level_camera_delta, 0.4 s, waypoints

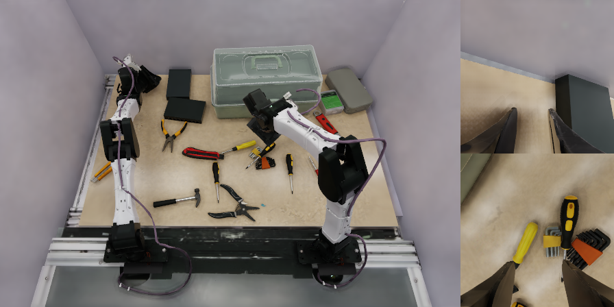R 120 855 545, 18 86 47, 69 23 -69, 49. L -326 947 888, 20 32 92, 81 -59 3, 34. Camera 975, 1 88 48, 100 -1 0

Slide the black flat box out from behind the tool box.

R527534488474502489501 L516483500501501500499
